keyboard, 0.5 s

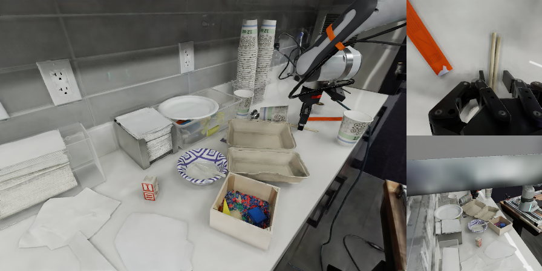R 416 421 728, 0 100 0, -45 0 -89, 38. Camera 432, 0 54 84, 100 0 0

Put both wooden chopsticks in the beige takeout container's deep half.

> x38
